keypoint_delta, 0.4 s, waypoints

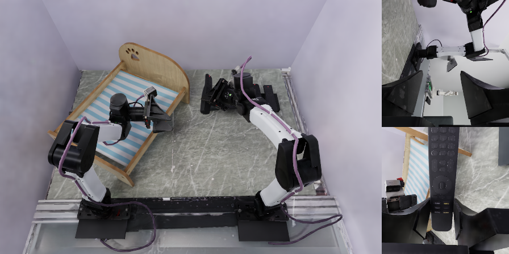R 81 759 570, -57 52 64, 68 73 2, 39. L -72 741 449, 100 -1 -1, -1 -100 -1, 70. Camera 958, 1 86 50, 100 -2 0

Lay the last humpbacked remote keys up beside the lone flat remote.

R501514552583590491539519489 L500502501500505501500496500
